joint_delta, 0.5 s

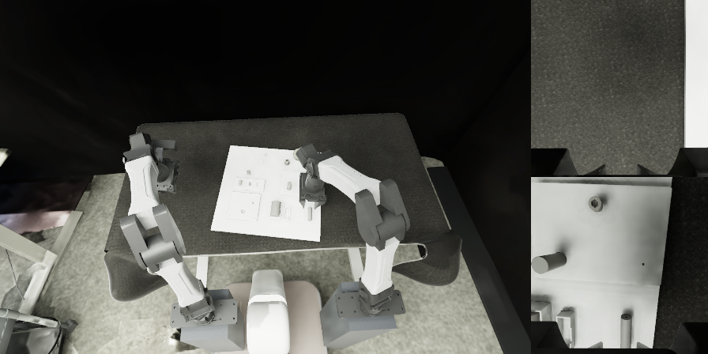R joints 22 109 80 -52 1 29, 318 -105 56, 15 3 -99, -12 -99 -5, 36. L joints 19 103 90 -57 10 26, 359 365 138, 37 -5 -93, -14 -99 0, 33. Camera -164 48 996, 55 -1 -84, -5 -100 -3

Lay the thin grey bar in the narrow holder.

R496530504491500503499 L500500500500500500499
